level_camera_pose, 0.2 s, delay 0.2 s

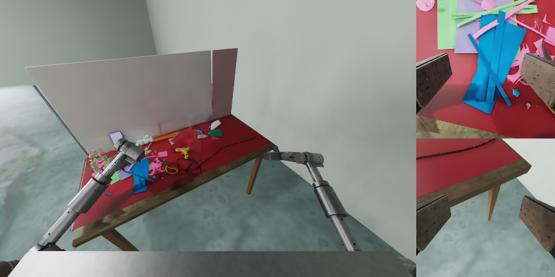R 398 665 649, -1 68 73, 100 0 1, 78. L -436 611 525, -33 86 39, 76 0 65, 78. Base. Camera 754, -1 63 78, 100 1 0
R600666412499568573600500501078 L391653381467586539576500565078 B500500500

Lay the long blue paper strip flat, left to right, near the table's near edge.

L379671387481597513552499586078
